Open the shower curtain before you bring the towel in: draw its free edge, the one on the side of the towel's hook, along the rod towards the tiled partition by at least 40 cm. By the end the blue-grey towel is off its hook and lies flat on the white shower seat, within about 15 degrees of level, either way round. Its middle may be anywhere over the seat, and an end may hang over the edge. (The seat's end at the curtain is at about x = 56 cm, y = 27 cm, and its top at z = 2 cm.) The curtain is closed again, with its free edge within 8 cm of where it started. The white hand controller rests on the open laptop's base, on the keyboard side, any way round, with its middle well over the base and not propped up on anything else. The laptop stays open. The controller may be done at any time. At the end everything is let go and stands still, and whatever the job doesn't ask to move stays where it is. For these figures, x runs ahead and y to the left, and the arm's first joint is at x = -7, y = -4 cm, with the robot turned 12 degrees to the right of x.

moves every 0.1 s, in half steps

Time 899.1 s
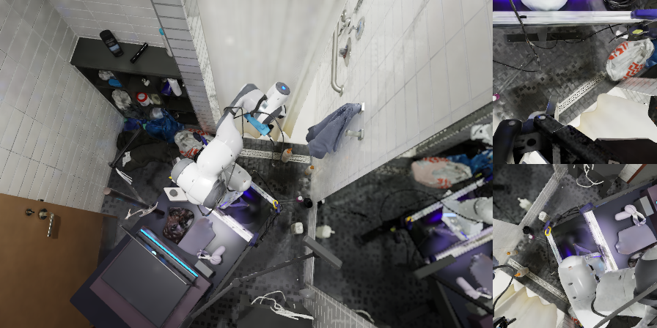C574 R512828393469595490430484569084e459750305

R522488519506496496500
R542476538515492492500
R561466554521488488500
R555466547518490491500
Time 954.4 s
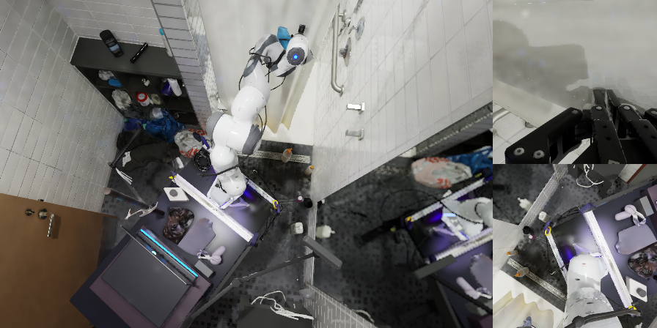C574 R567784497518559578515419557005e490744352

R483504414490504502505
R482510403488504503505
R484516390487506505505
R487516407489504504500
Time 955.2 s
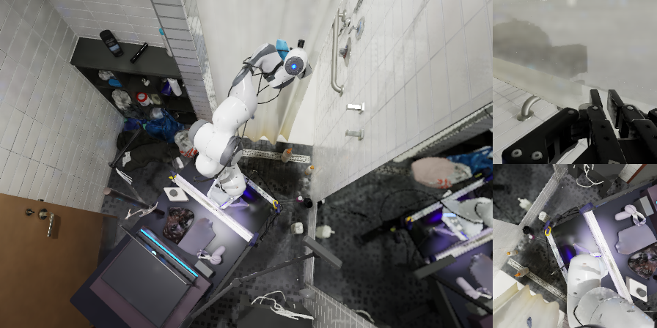C574 R565785473520569570520427566010e473742341

R494524411488504506507
R493526408487502505507
R497530399484502506506
R499526415487502505500
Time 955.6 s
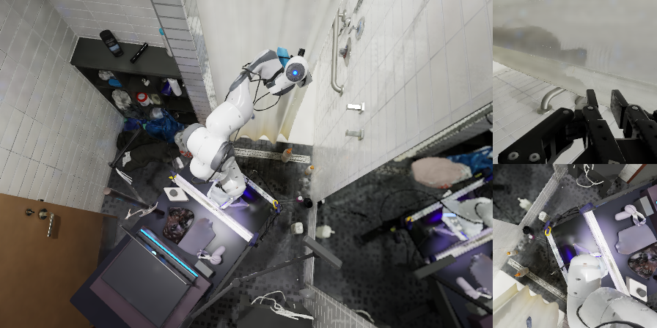C574 R565787461519573565524432570017e467743337

R499526413485502504500
R499528409485502504500
R499532400482502505500
R500526416488502503500e457510488
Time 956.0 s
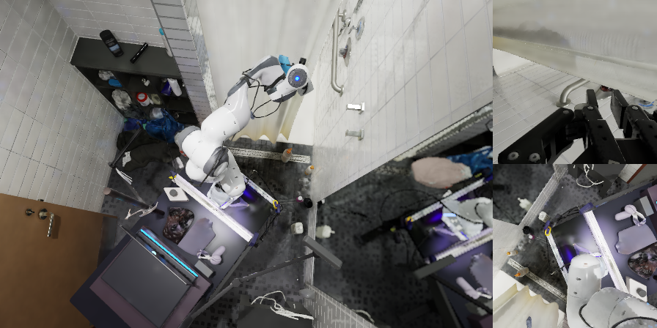C574 R565790449518578560527438574017e462744334

R499526415488502503507e457512488
R499528411485502504507
R497530401484502506505
R499524420487502505500
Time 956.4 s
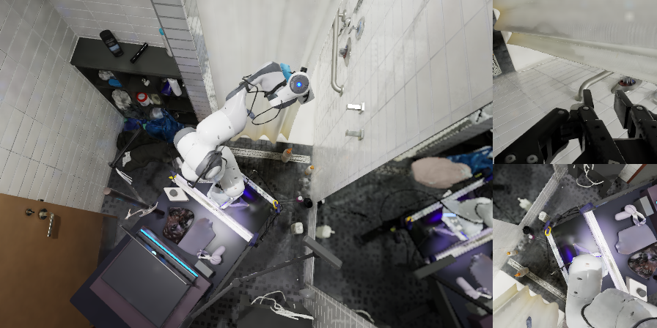C574 R565793437517583554530444577024e457745332

R498524417488500503500
R498526412485500504500
R498528402482500505500
R500522420488500503500
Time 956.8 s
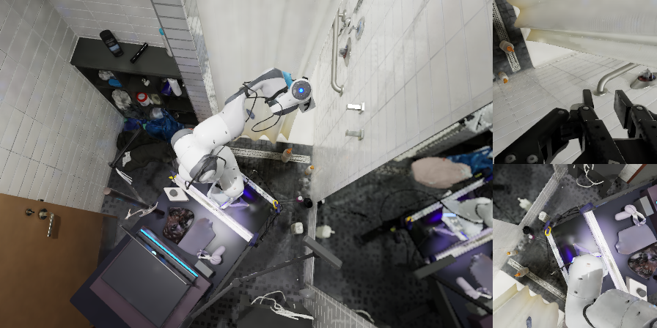C574 R566796425515587547533450580024e454746331

R499522420488500503507
R499526415487502505507
R499528404484502506505
R500522422488500503500
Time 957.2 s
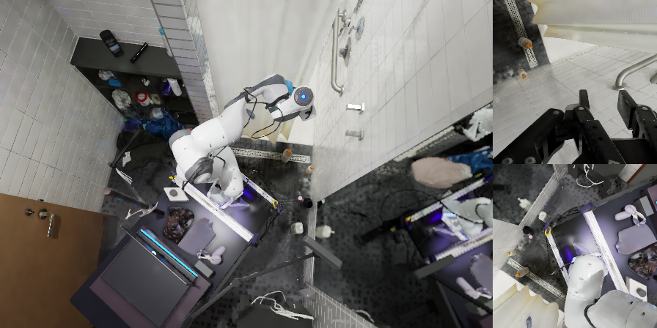C574 R566799413514590541536457583031e451747330

R499522420488500503500
R499524415487500505500
R498526408484500506500
R499522424488500506500
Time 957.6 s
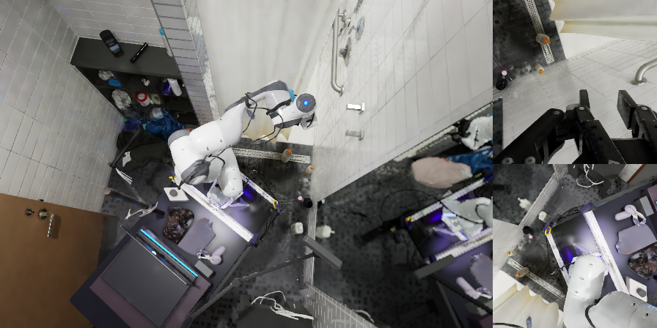C574 R566802401512593534538464585031e448748330

R499520433489498504507
R497518441490498502507
R497518445492498503505
R497516452492498503500
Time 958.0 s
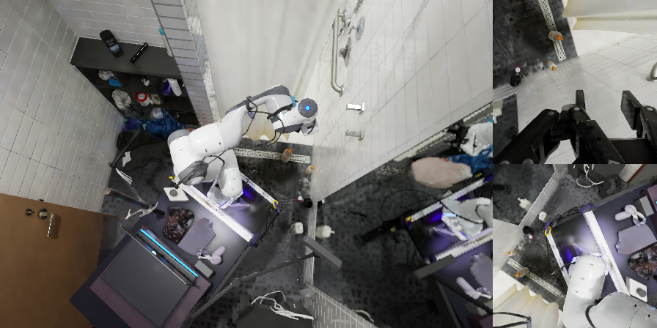C574 R567804393511595530540468586038e447749330

R498514459495498502500
R499512466495498502500
R499510471
R498510472495496502500
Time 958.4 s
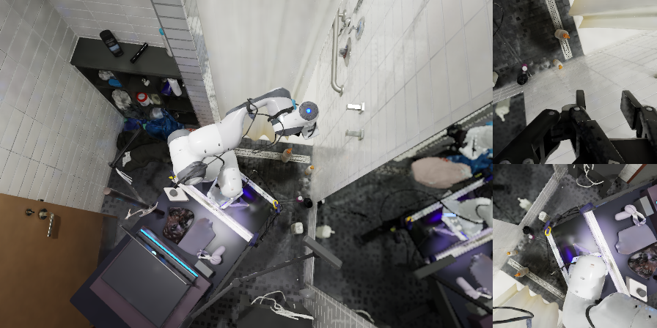C574 R567804389510595528541470586037e446749330

R497510474
R497510474
R497508479
R497508483
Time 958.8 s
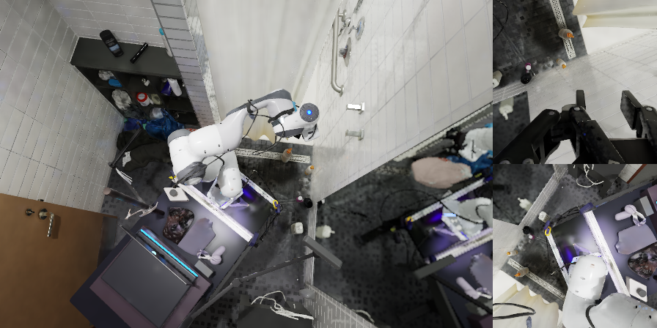C574 R567805386510596526541472587037e446749330

R497506488
R497506492
R497506492
R497506492
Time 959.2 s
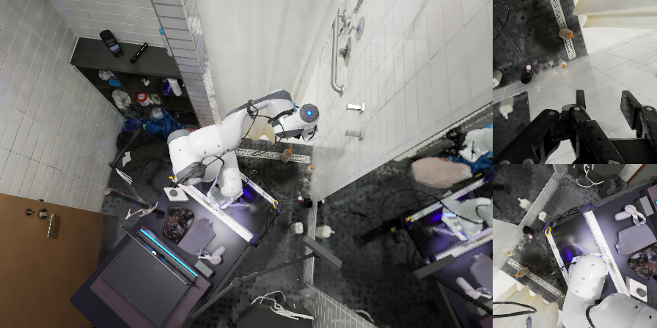C574 R567805385510596526541472587037e446749330

R499504493
R498502495
hold
hold
